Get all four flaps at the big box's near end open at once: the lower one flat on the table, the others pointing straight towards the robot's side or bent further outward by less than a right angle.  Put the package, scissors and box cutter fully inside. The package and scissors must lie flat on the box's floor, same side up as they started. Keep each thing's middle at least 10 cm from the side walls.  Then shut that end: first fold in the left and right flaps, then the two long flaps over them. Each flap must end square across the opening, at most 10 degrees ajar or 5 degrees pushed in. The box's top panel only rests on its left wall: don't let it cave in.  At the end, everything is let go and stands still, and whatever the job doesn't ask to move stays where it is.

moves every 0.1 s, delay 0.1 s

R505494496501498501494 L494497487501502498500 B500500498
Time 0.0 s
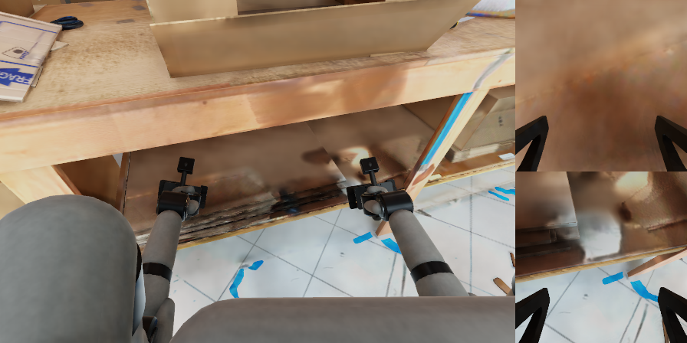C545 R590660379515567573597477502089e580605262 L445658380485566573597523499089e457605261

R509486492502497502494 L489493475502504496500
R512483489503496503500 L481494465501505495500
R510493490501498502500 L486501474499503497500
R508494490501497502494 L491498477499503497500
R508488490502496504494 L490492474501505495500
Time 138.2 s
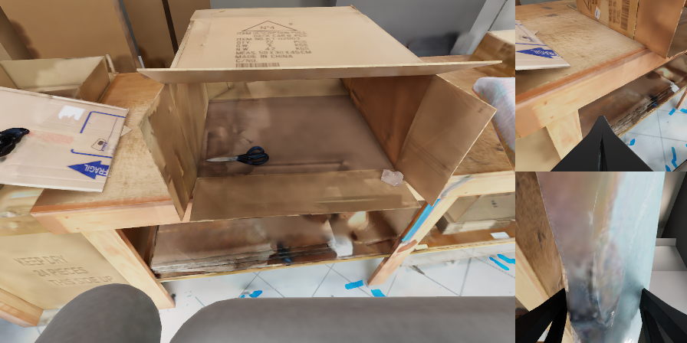C546 R666590338522501598500400501057e589601241 L378608300548526584587499450000e434591214

B481498507
B481498507
B481498508
B481498508
B481498508
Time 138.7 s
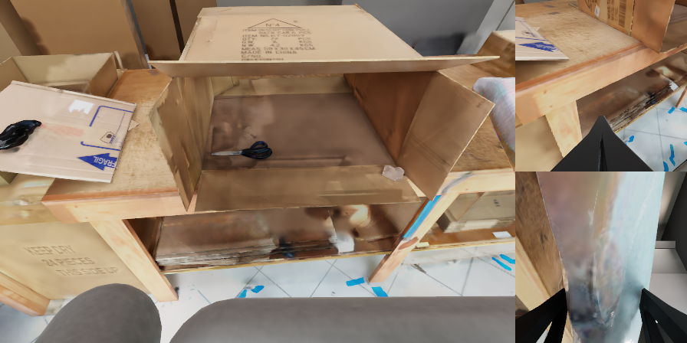C545 R668589335522501597500400501057e591599239 L380606298549526584587499450000e436589212

B481498508
B481498507
B481498507
B486499505
B491499503
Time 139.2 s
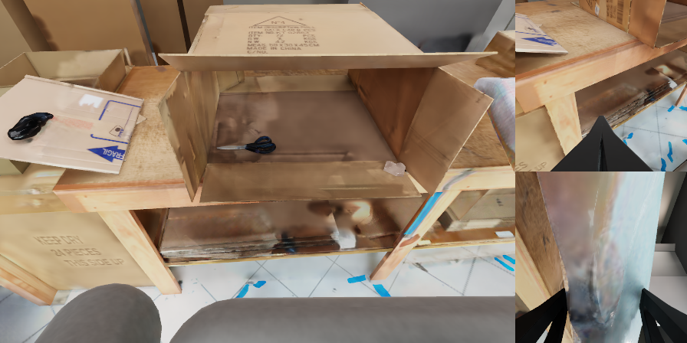C545 R667587342522501598500400501057e590597245 L379605304548526584587499450000e435588219

hold
hold
hold
hold
R492476499502497500490
R485453498504493500490
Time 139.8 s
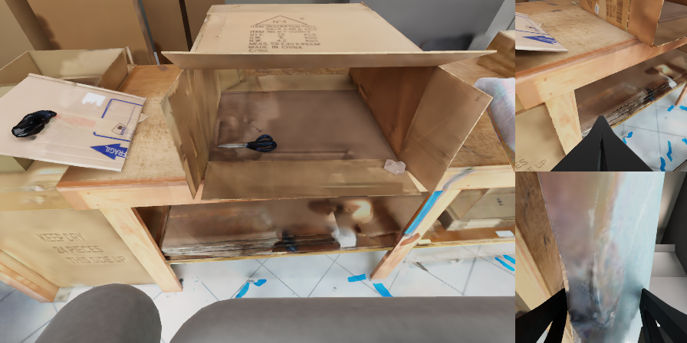C545 R666590340521502598501400502057e591600243 L379608303549526584587499450000e435591217

R480434496507491498490
R481433497507491498490
R481440497506491499490
R481441497506491499490
R481439497506491499490e515488496
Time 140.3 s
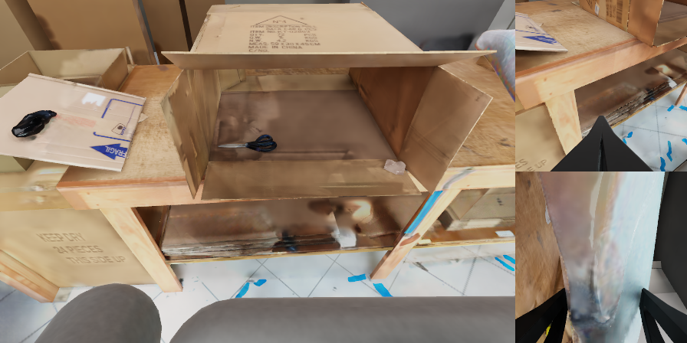C545 R657560339506491599501400491057e594597243 L379608303549526584587499450000e435591217

R480439497506491500490e516486496
R474446499504490500490
R470455500503489500490
R468468504501489500490
R469474504501490500490
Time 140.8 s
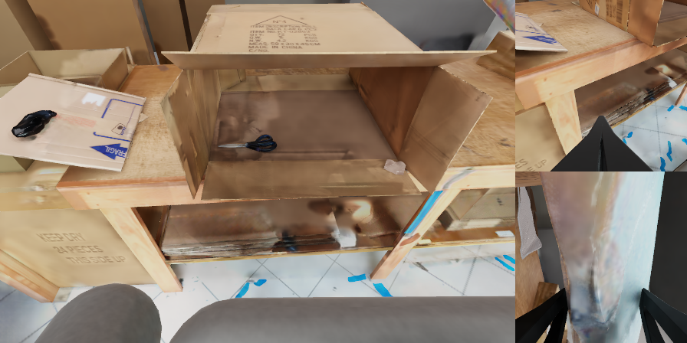C545 R644537339488485598502401485057e600593242 L379608303549526584587499450000e435591217

R469480505500490500490
R481489503500494501490
R480491505499493501490
R475490506499491501490
R466486507499489500490
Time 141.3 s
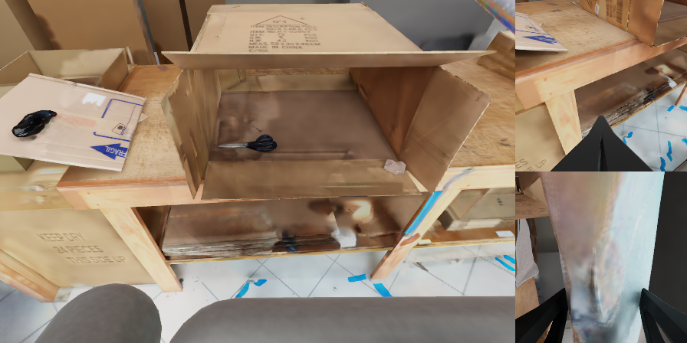C545 R631530341474485595504401485057e602591243 L379608303549526584587499450000e435591217

R475488505500492500490
R478488504500493500490
R474489506499491501490
R466486507499489500490
R476488505500492500490
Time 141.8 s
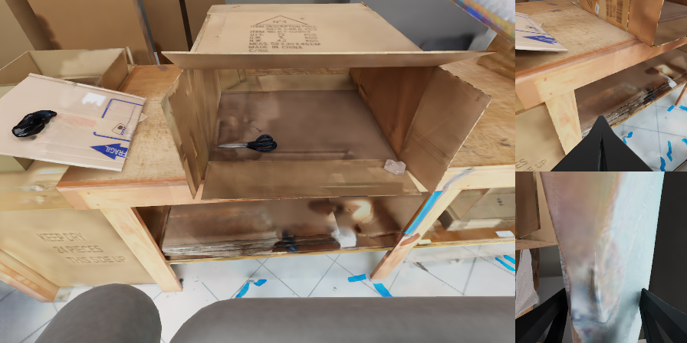C545 R614523345456486589504401487057e605588244 L379608303549526584587499450000e435591217

R478490502499492501490
R473491501499490501490
R466490501499489500490
R464490497500488499490
R465493493499487500490
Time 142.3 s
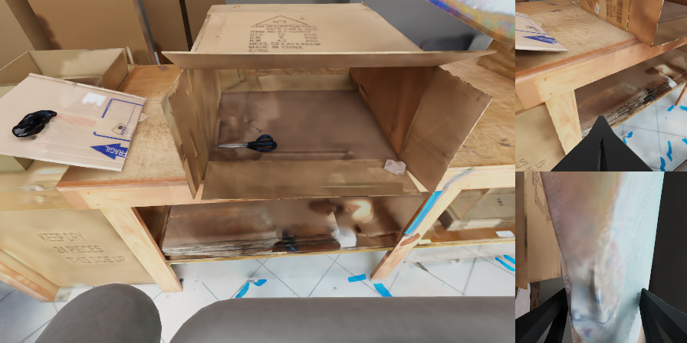C545 R600519345443488581505401488057e608585246 L379608303549526584587499450000e435591217

R469496491499488500490
R468498489500487499490
R467499486500487499490
R468500486500487500490
R468501486500487500490
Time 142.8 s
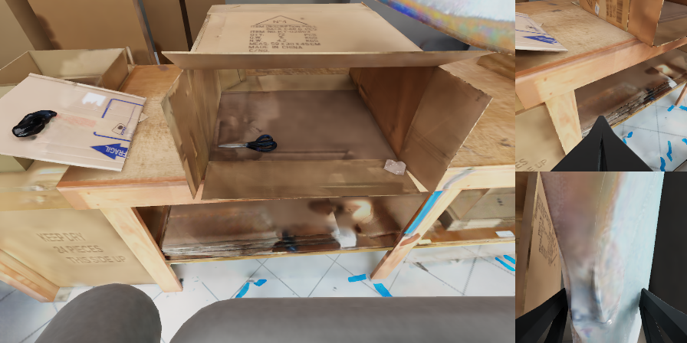C545 R581517339425489565505401489057e610583247 L379608303549526584587499450000e435591217

R469502486499487500490
R470502486499487499490
R469505487500486500490
R469507488500486500490
R474505489501488501490
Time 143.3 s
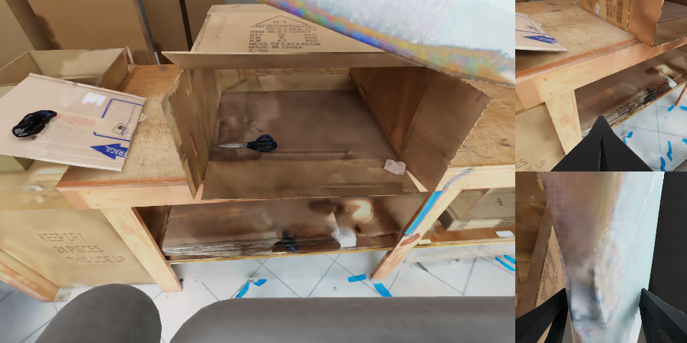C545 R564520332411493545504400491057e611581248 L379608303549526584587499450000e435591217

R475505489502487502490
R474509489502485502490e505492506
R478511492502488501490e505492505
R478512494502489500490
R476515493502487501490
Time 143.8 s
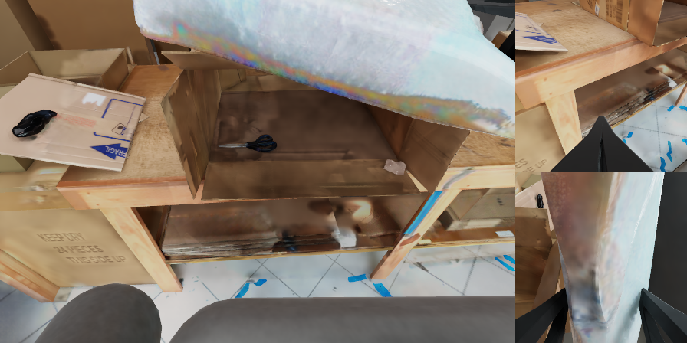C545 R552524327404492525506401488057e613579251 L379608303549526584587499450000e435591217

R479514494502489501490
R481513494502489502490
R479515493502487503490
R484513494502490502490
R492516497501495501490
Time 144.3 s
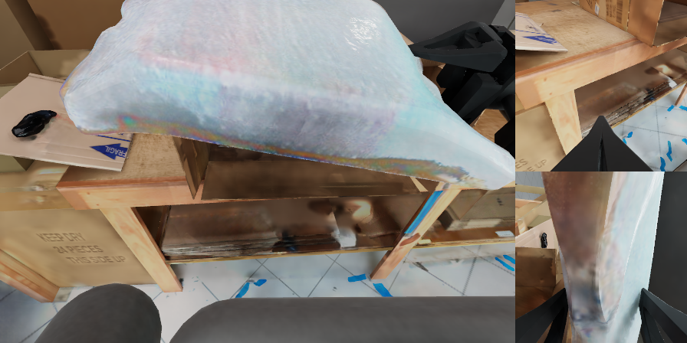C545 R538533322400492502507401486057e611578257 L378607304549526583586499450000e433590218

R494523495499495502490
R495523496498496502490
R504524498497500501490
R510529498496503500490
R512536497496504498490
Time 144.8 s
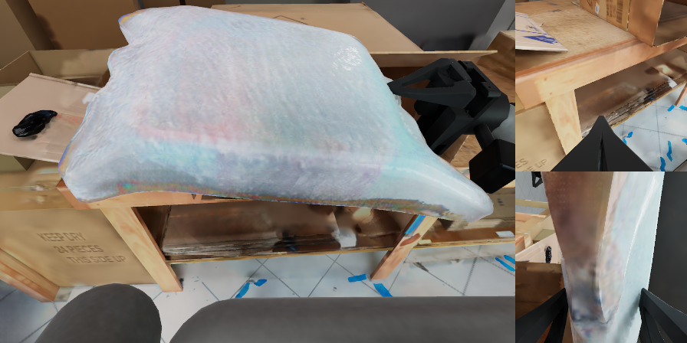C545 R537544318400493495508401486057e610582256 L379608303549526584587499450000e435591217

R513538498495505498490
R515535497495505499490
R515536496495505499490
R511525498496504499490
R511525499496505499490
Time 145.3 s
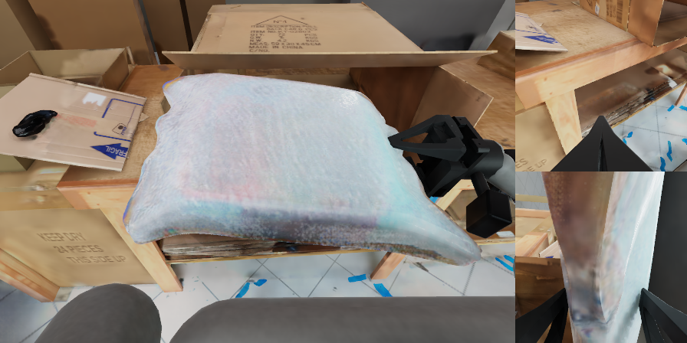C545 R543562316400498502501400493057e608587245 L379608303549526584587499450000e435591217

R513529498496506500490
R514537496495506499490
R510527498495505500490
R509523503497505501490
R510526508498507501490
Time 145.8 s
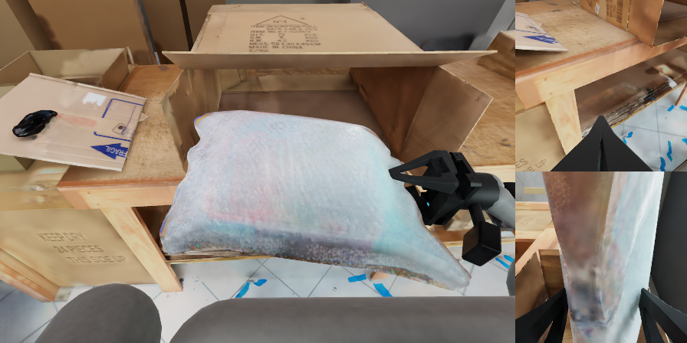C545 R548574315400502509498400497057e605591239 L379608303549526584587499450000e435591217

R512533511497509501490
R508531515497509503490
R505527520499509504490e476518504
R505525525500511504490
R504512516500507504490
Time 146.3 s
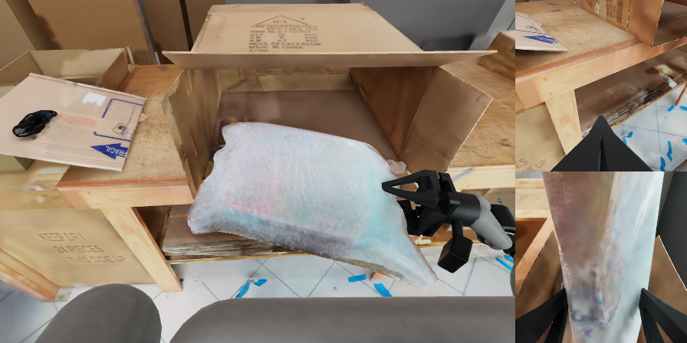C545 R553590323403503524497400500057e596598239 L379608303549526584587499450000e435591217

R502509517501507506490
R502513525501508505490
R504519533500511505490e469514520
R501511519500507503490
R503501520501507505490
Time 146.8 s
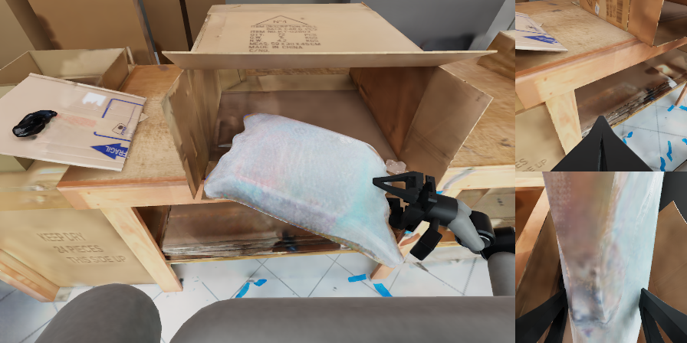C545 R553599335408500538500400500057e582604247 L378607304549526583586499450000e433590218

R508498529501511505490
R508502536500513505490
R508499535498513505490
R508494537498512505490e488500514
R511491538499513505490e492498513
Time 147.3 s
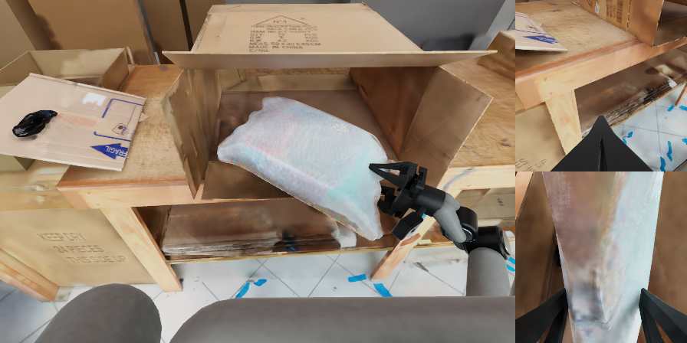C545 R557600349415496553505400500056e573606254 L378607304549526583586499450000e433590218

R507492523500508503490
R505490522500508504490
R507491530500510504490
R510489539499513505490e489498516
R506490525500509505490e499498506
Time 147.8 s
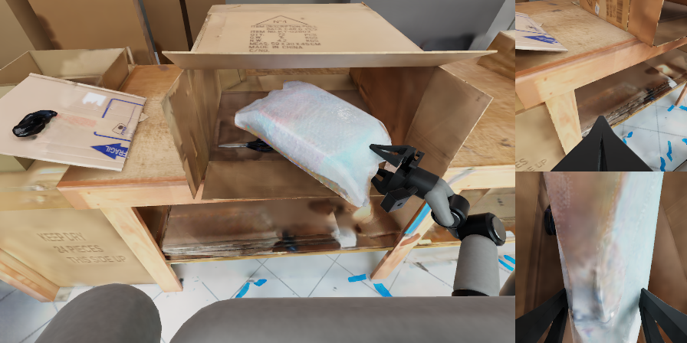C545 R562598363427495568508400502056e569606260 L378607304549526583586499450000e433590218

R504492523500509503490
R502496528500510502490
R504494532500512504490
R502493531501514503490
R502498531500517500490
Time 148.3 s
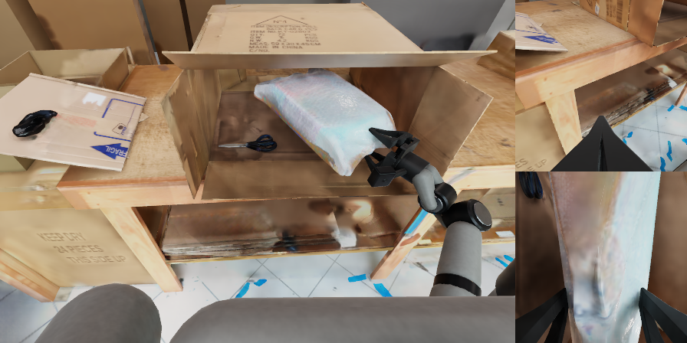C545 R565597377441495580511401502056e564606265 L378607304549526583586499450000e433590218

R499505528499518498490
R495505524500518497490e472501500
R491502513500510499490
R491503509500508499490
R494504510500510497490
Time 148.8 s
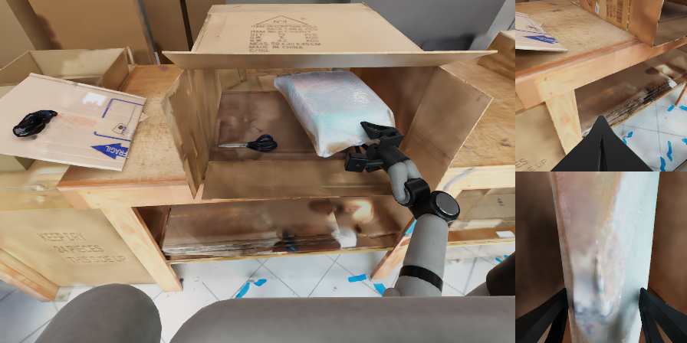C545 R566602389465501594504400503056e552606267 L378607304549526583586499450000e433590218

R492506512499511498490
R491500506500506499490
R494497506501505500490
R496496506501505499490
R493498507500505499490
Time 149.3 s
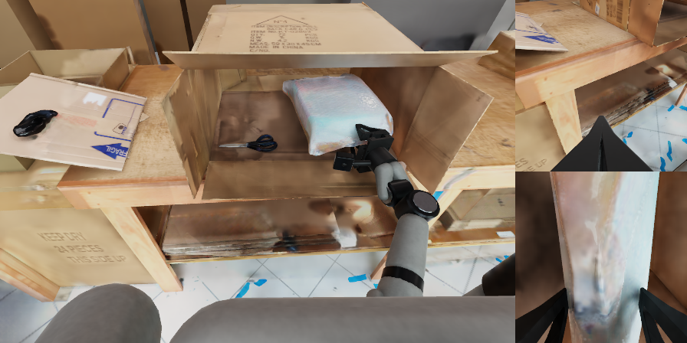C545 R566607393478505597500400505056e548607266 L379608303549526584587499450000e435591217

R492499506500505499490
R494497506501505499490
R494496506501505499490
R494496505501504500490
R494495503
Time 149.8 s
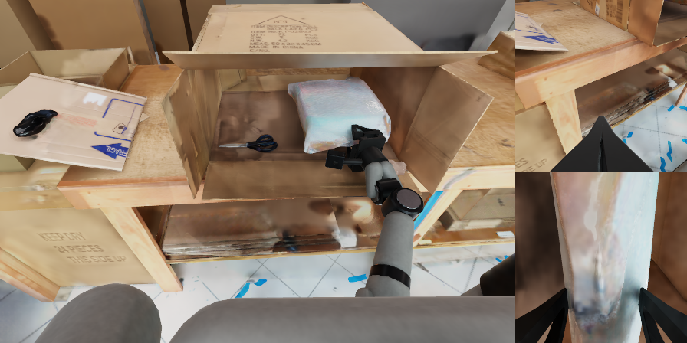C545 R565609395487508599498400508056e545607266 L379608303549526584587499450000e435591217

R496494502
R496494502
R496494502
R496495501
R496494501
R496495501
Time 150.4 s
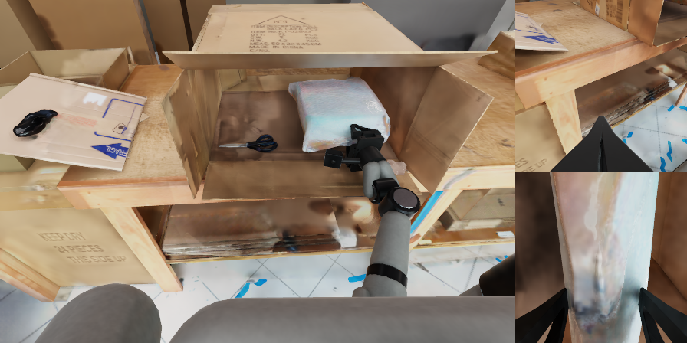C545 R564609395487507599499400507056e544606267 L379608303549526584587499450000e435591217

R498496501
R500497500
R500497500
R500498500
R500498500
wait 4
R501502513500501500490
R503505526500503500490
R504506534
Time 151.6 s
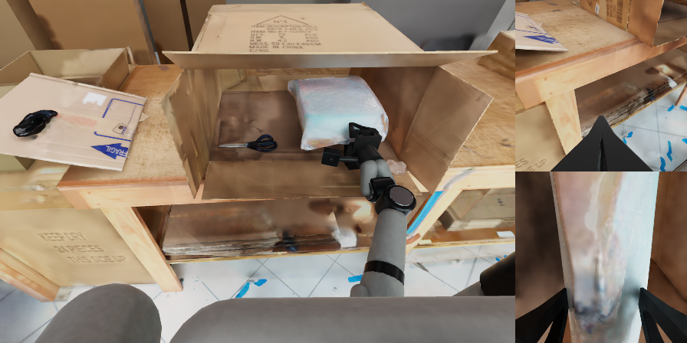C545 R564610398488507599499400507056e544605269 L379608303549526584587499450000e435591217

R507503534500503500490
R508504528500503499490
R507506521499502499490
R505510514498501499490
R506512510497501499490
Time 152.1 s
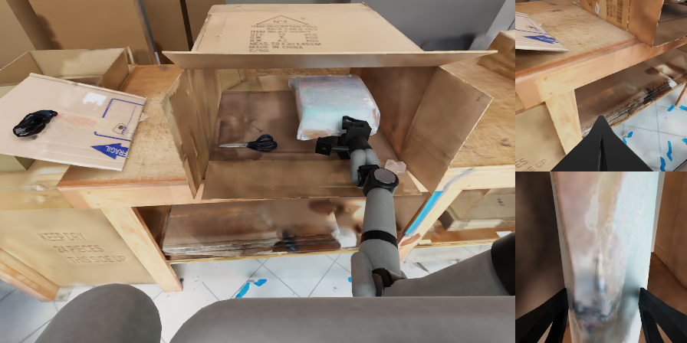C545 R563613412491507599500400507056e547599281 L378607304549526583586499450000e433590218

R506512507497501499490
R506511506496501499490
R506507504496501499490
R506505502495501499490e506499500
R505505501494501499490e505500498
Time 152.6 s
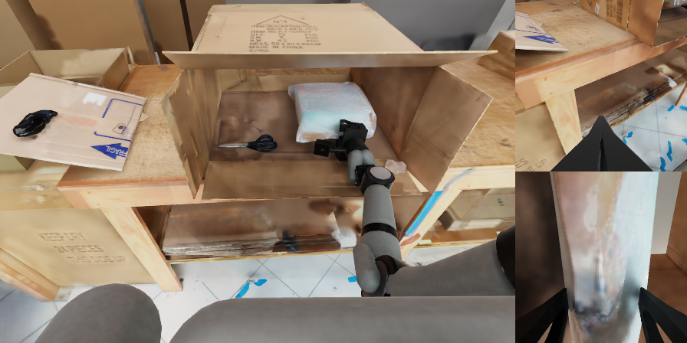C545 R564618415492514599499401514056e549596285 L378607304549526583586499450000e433590218

R504504500494500500490
R504506499493500500509
R503510498492500500500
R503512497491500499516
R502516496490500499516
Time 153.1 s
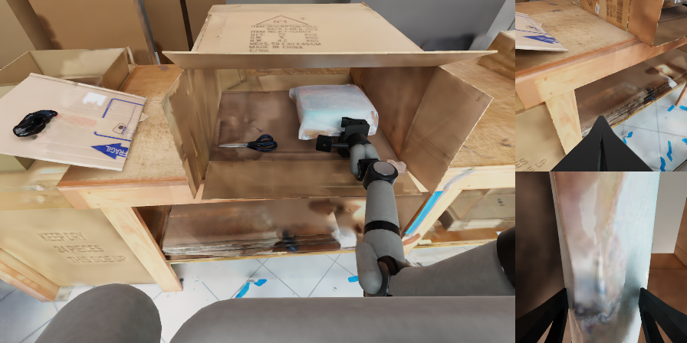C545 R566617415493520598498402520062e551597284 L379608303549526584587499450000e435591217

R501517496491500500528
R501516496491500500519
R502515488493499500511
R503513479495498500500
R504515473495497500500
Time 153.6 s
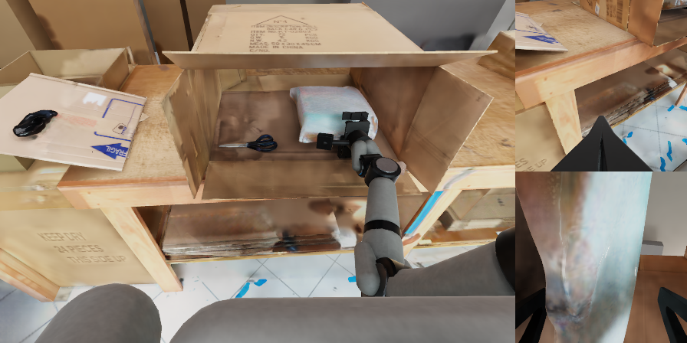C545 R566616414492525597497403525089e550598283 L379608303549526584587499450000e435591217

R503520471494496501500
R504516472495492500500
R506514474495491500500
R510514477495493499500
R508517484495497499500e511505489
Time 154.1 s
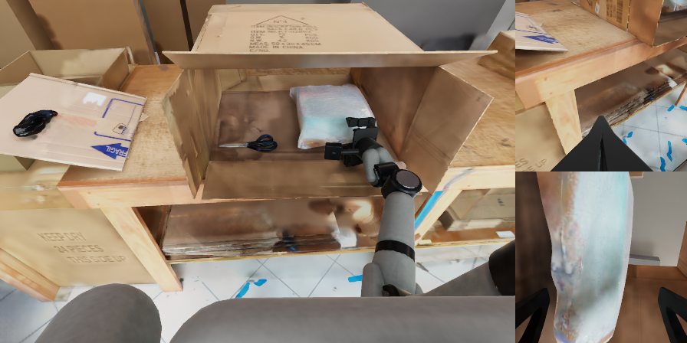C545 R566615404481525595494403524089e551603275 L379608303549526584587499450000e435591217

R505520485494497500500e511504489
R505517485494496500500
R504514486495495499500
R506515487495496499500
R509517486495497499500
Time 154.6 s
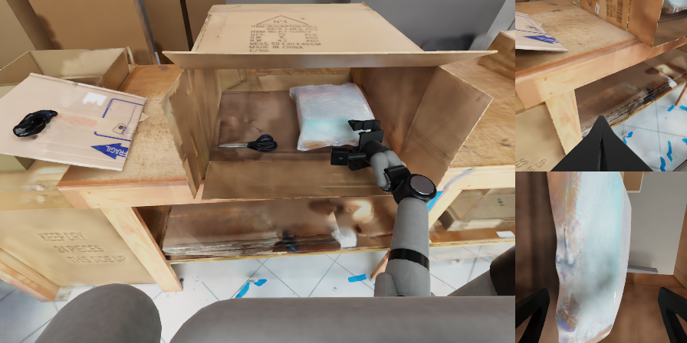C545 R566614399474525593492403524089e555604272 L379608303549526584587499450000e435591217

R507517486495497499500
R506516486494497499500
R507516489494498500500
R507516492495500500500
R506517494495501499500
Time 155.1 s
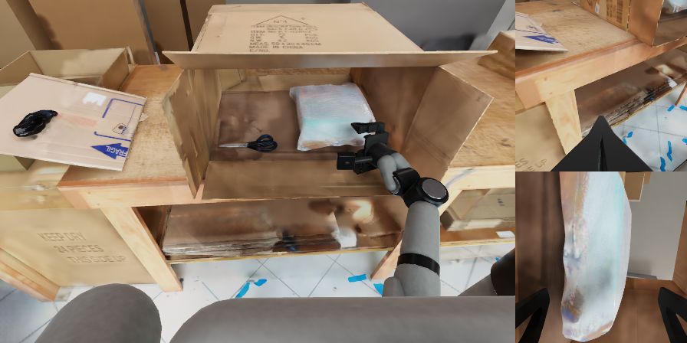C545 R567614396469525592491403524089e557605271 L379608303549526584587499450000e435591217

R505517495495501499500
R504517494495500499500
R504516494495500499500
R505513496496501499500
R503508497
R501505499
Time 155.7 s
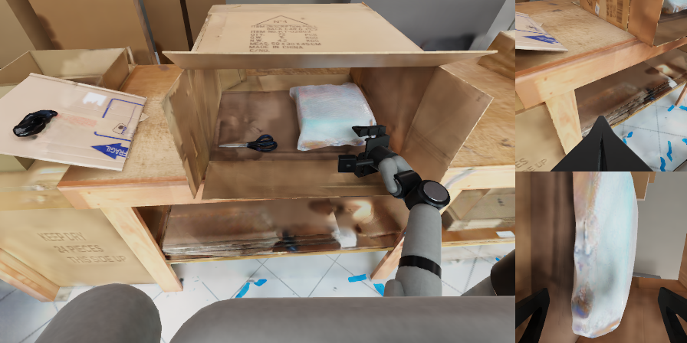C545 R568617395470528591491404526089e558605270 L379608303549526584587499450000e435591217

R502503499
hold
hold
hold
hold
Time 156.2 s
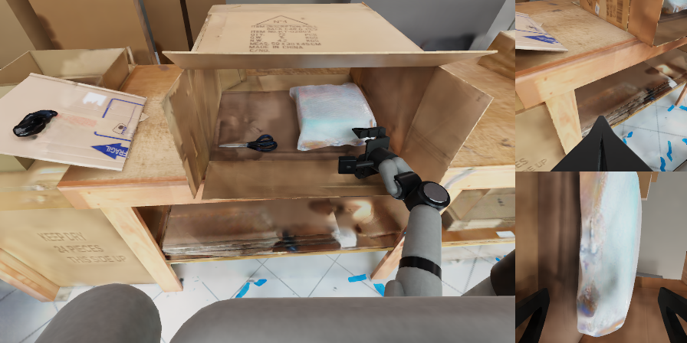C545 R568618395470529591491404527089e558606269 L379608303549526584587499450000e435591217

R503481487499495506500
R506462475499490512500
R510454469500490515500
R507461470498490515500
R508475469495491515500
R512487467494492515500e521503479
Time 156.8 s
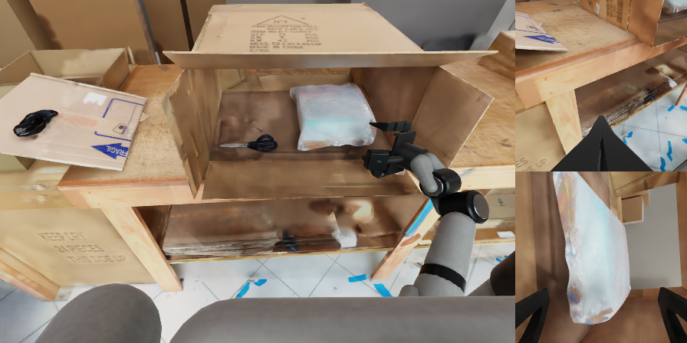C545 R572603380449525582508406534089e561606266 L379608303549526584587499450000e435591217

R513498467492494515500e522504474
R515504466490495514500
R514505466489495514500
R514506466489495514500
R516505467489496514500
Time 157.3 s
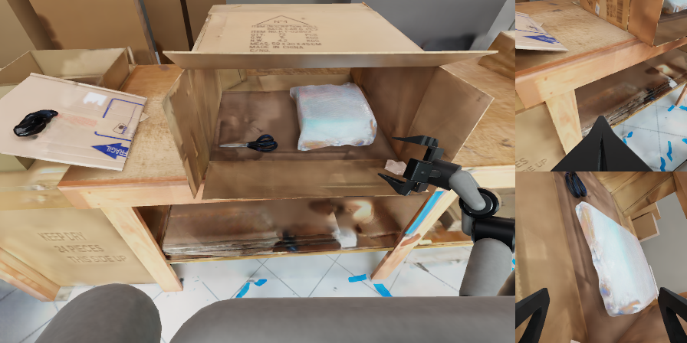C545 R580606364435524572527419552089e570608255 L379608303549526584587499450000e435591217

R517505468489497514500
R510501481494498508500e517496480
R512499482494499507500e520495478
R517497477491499511500
R513498481493499509500
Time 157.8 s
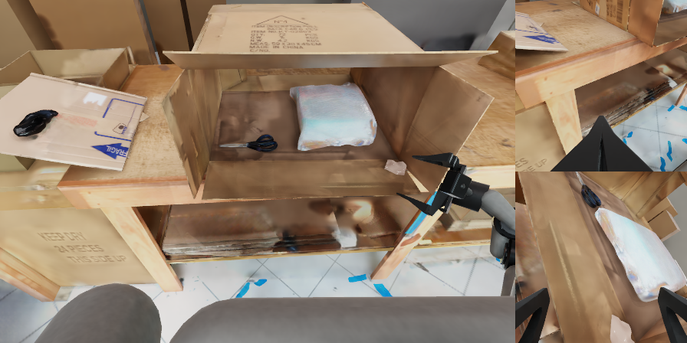C545 R588608351428523566539435565089e578607244 L379608303549526584587499450000e435591217

R517500482493501508500
R521498481492502510500e520490478
R523497481493503509500e524488476
R523499481492503508500
R526498481491503510500
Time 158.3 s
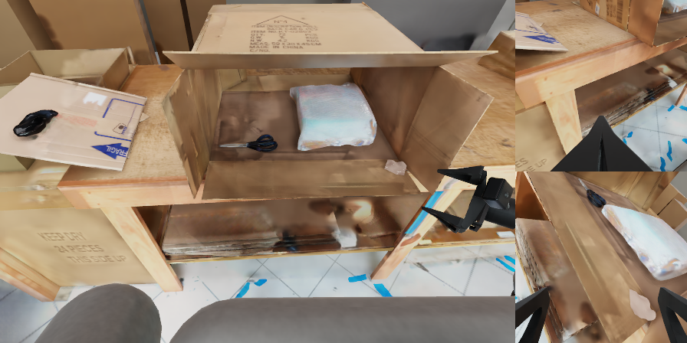C545 R596608343428522565548448571089e583603236 L378607304549526583586499450000e433590218

R525498482492503509500e517488484
R524497482493504509500e519486481
R527497481492505509500
R528497483492505508500
R526496484492505507500
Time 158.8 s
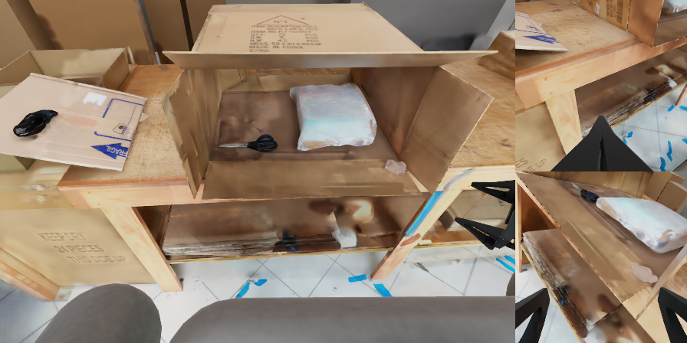C545 R611608333430521568561468573089e590598227 L378607304549526583586499450000e433590218

R528494483493507506500e512486484
R527494484494508505500e512486483
R527497485492509505500
R530494485492510505500
R530492486494510504500
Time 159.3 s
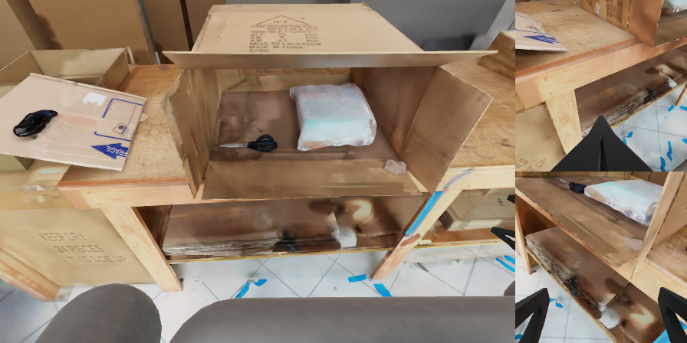C545 R623606325436525572570482569089e593594222 L378607304549526583586499450000e433590218

R529492487494511504500
R528493487494511504500
R528492487495510503500
R516495493497506503500
R513495494498505503500
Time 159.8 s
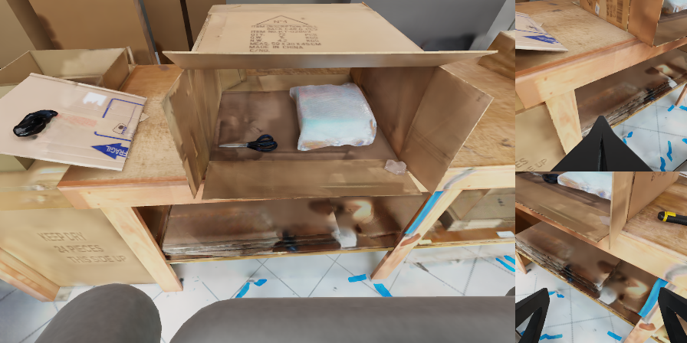C545 R637604318448532579582492557089e594592219 L378607304549526583586499450000e433590218

R514495494498506503500
R516494493498506502500
R511496496498505502500
R509496497499504502500e499501503
R508496497500503502500e498502504
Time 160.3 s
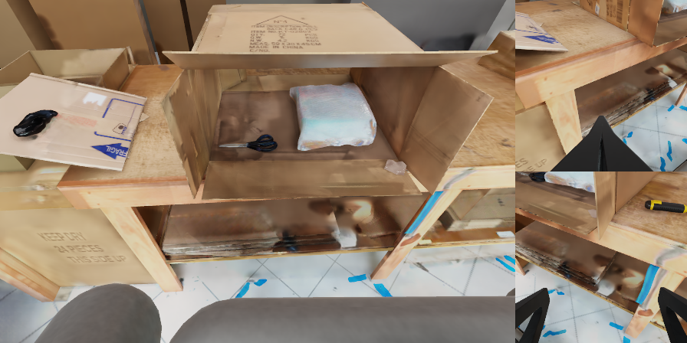C545 R643603315453534582586497551089e594591218 L378607304549526583586499450000e433590218

R508496497499503502500
R507497497499503501500
R507497497499503501500
R506498498
R505498499
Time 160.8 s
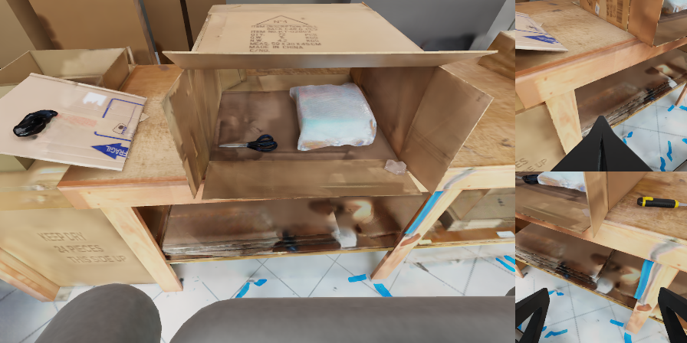C545 R646602313456534583588500547089e594591219 L378607304549526583586499450000e433590218

R502498500
R500498501
R500498501
R500498501
R500498501
R500498501
R500498501
R500498501
R500498501
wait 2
B504499498
B509498496
B514498494
B518498493
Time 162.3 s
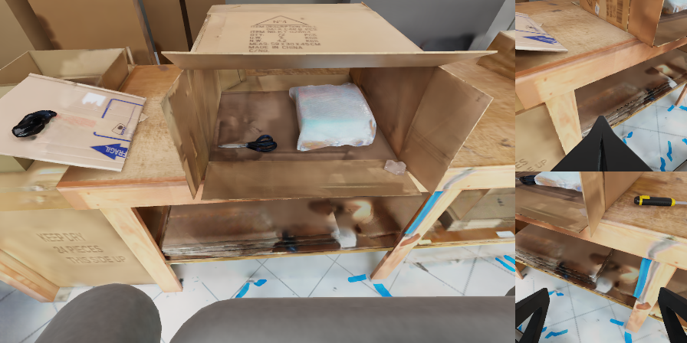C545 R647602314456534583588500547089e595591219 L378607305549526583586499449000e433590219

B519498492
B519498493
B519499493
B519499493
B519499493
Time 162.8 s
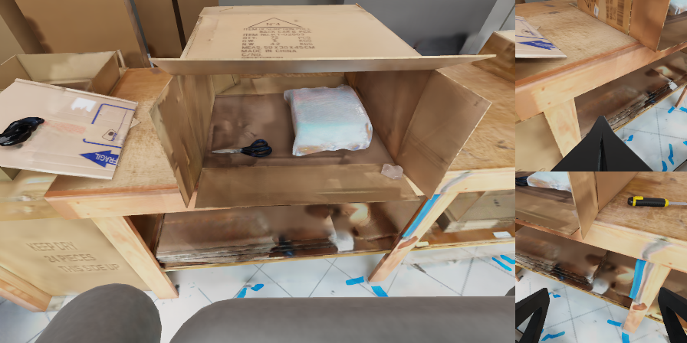C546 R644602315456534583588500547089e592591221 L375607306549526583586499450000e430590220

B519499493
B519499493
B519499492
B519499492
B520499492
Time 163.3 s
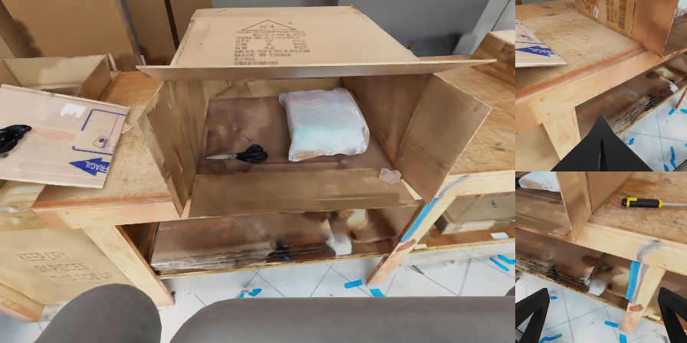C545 R646603315455534583588500547089e594592220 L377609304548526584587499450000e433591217

B520499493
B520499493
B519499493
B519499493
B519499493
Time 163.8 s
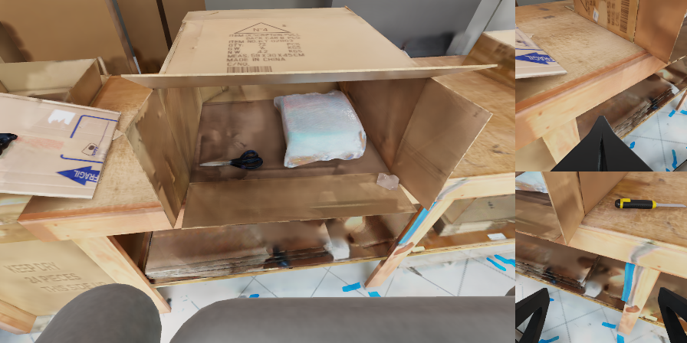C546 R649602314456534583588500547089e597591219 L380608304549526584587499450000e436590218

B519499493
B519499493
B519499492
B519499492
B519499493
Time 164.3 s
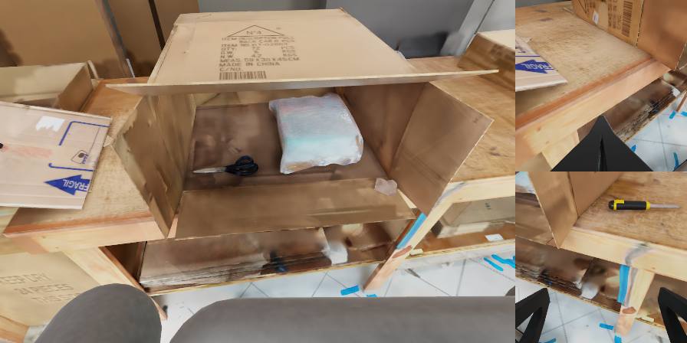C546 R648605311457534583589500546089e595594217 L379611304550526583586499449000e434593217

B519499493
B519499493
B520499493
B520499493
B520499493
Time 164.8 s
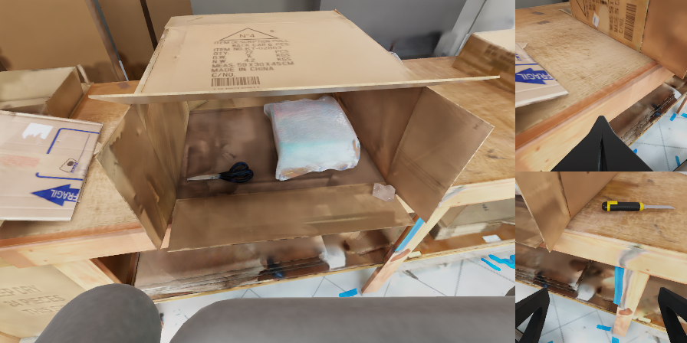C546 R647603312456534583588500547089e595592217 L378608302549526583586499450000e434591216

B519499492
B519499492
B519499493
B519499493
B519499493
